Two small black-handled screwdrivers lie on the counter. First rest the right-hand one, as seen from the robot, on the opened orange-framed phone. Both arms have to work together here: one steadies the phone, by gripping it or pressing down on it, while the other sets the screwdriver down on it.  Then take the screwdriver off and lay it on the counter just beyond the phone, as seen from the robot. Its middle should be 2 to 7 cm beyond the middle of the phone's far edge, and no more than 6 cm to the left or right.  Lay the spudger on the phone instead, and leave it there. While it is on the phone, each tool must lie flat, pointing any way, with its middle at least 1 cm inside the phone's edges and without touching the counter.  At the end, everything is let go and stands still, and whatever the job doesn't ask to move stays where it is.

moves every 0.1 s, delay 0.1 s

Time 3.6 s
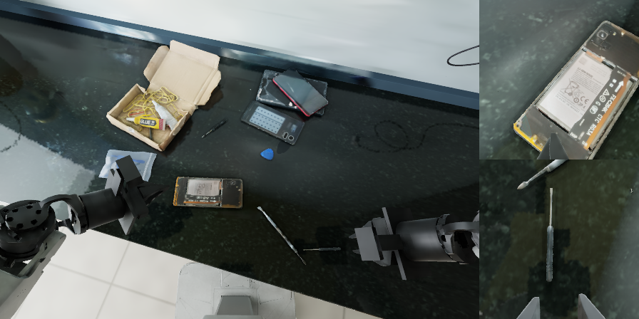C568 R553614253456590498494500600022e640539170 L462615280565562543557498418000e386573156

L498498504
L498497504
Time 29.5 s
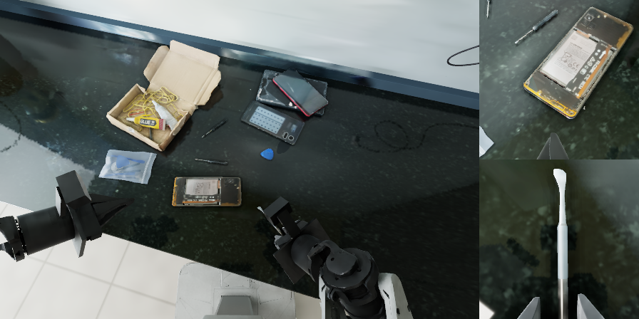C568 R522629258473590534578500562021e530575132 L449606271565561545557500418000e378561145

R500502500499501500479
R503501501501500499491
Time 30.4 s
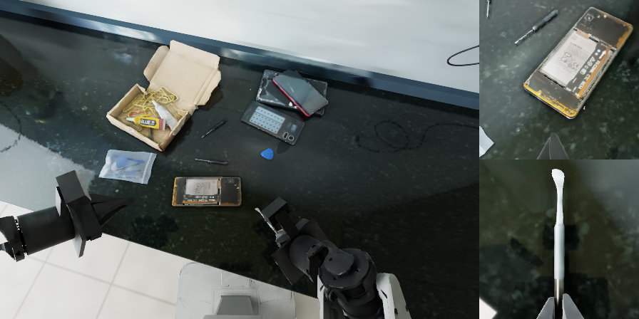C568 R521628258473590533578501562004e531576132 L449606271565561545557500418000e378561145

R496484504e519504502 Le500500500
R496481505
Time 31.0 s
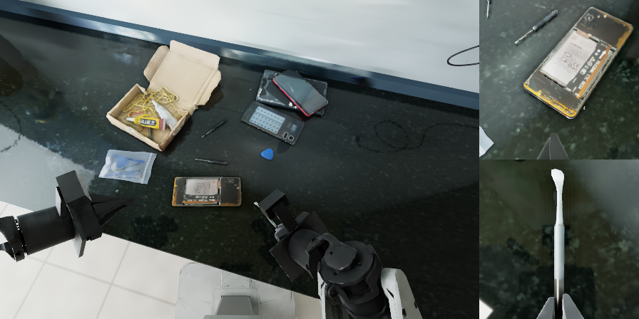C568 R520622260474590534578499563004e537578134 L449606271565561545557500418000e378561145

R499494500
R500495500
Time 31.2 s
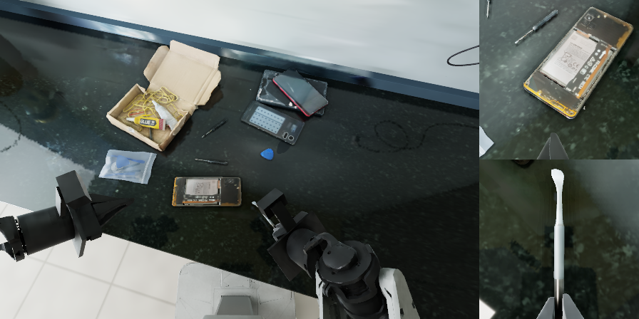C568 R519621260473590534578500562004e535577134 L449606271565561545557500418000e378561145

R500496499
R500498499
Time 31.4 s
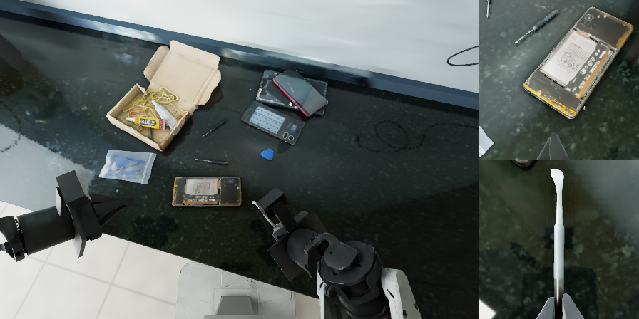C568 R519621260473590534578500562004e535577134 L449606271565561545557500418000e378561145

hold
hold
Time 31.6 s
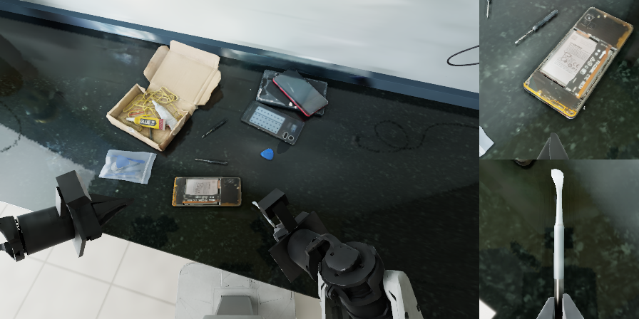C568 R519621260473590534578500562004e535577133 L449606271565561545557500418000e378561145

hold
R494499504500497500496
R487499507500494500496
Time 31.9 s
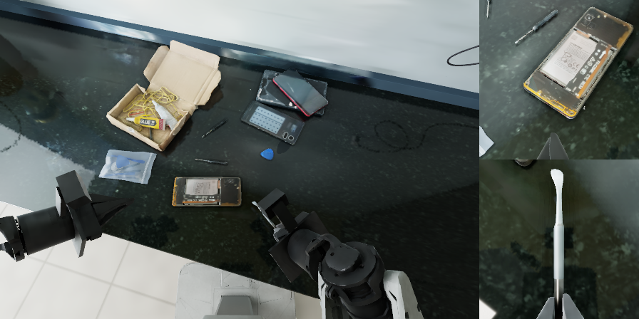C568 R519620260472590534578500563004e535577134 L449606271565561545557500418000e378561145

R477500514500488499496
R471502519500484499496
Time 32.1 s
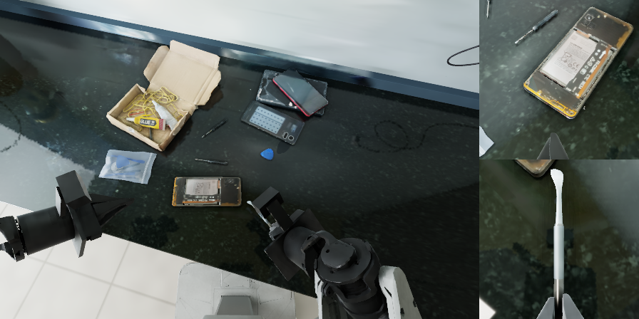C568 R515619261470590532574501567004e537579136 L449606271565561545557500418000e378561145

R482503515500489499496
R484502516501490499496
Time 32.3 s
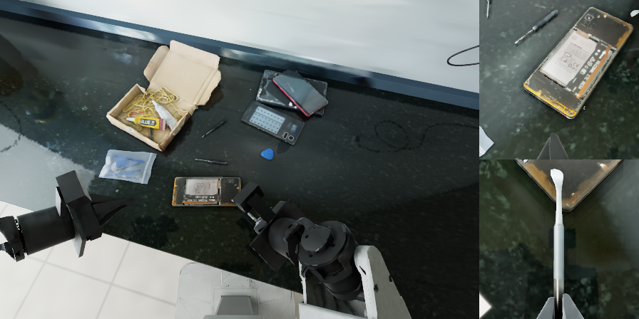C568 R509619264466590529567501574004e541583142 L449606271565561545557500418000e378561145

R476504515500486499496
R475504512499487500496
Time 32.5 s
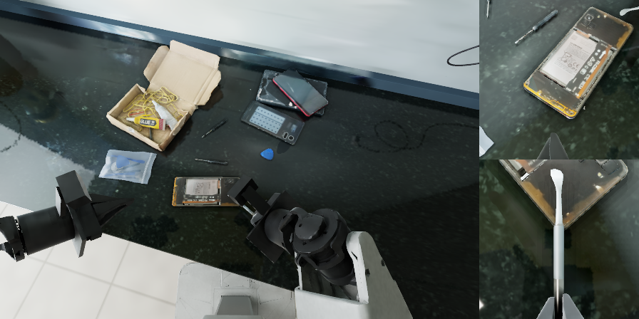C568 R506619266465590527562500579004e543585147 L449606271565561545557500418000e378561145

R480500520501487499496
R476501520501485498496
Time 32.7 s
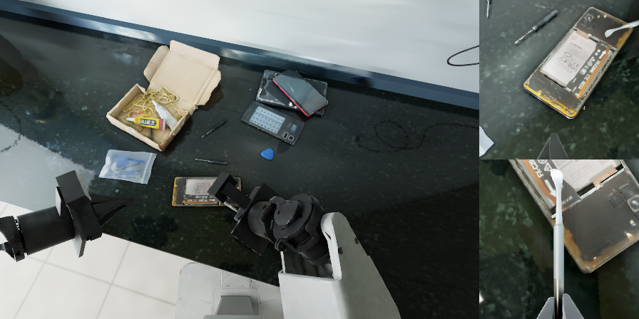C568 R500619269462589523553501585004e546588153 L449606271565561545557500418000e378561145

R476505513500487499496e496509529
R478502519501488499496e486507529
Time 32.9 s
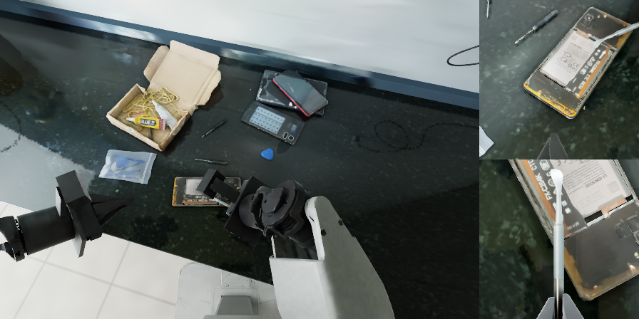C568 R496619271461590519546501589004e548590158 L449606271565561545557500418000e378561145

R476502517500488500496
R472503512499487501496
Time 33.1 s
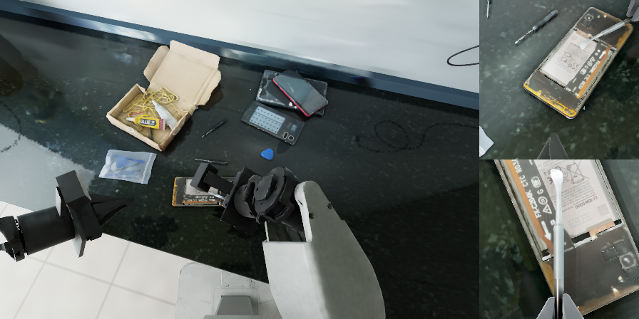C568 R492620275460590516536499593004e546591165 L449606271565561545557500418000e378561145

R488500512501494500496e503504522 Le500500500
R492506509500497499496
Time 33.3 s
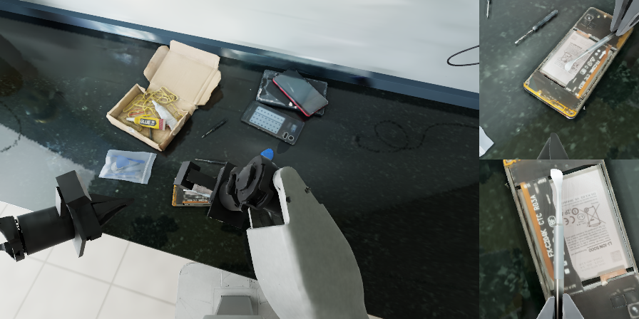C568 R486619277458590513529499596004e545592170 L449606271565561545557500418000e378561145

R489511506499497499496
R491510503e500501509 Le500500500
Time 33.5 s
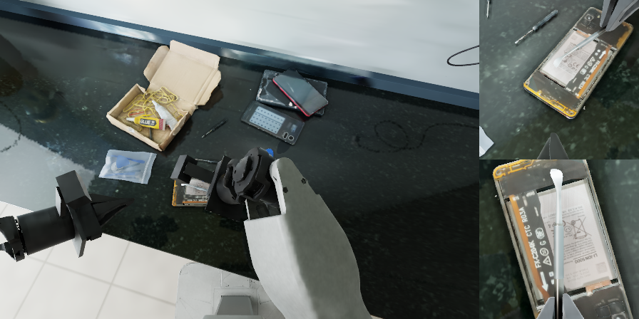C568 R485620279458590513527499596004e545593173 L449606271565561545557500418000e378561145

R493507504500498500496
R493506506
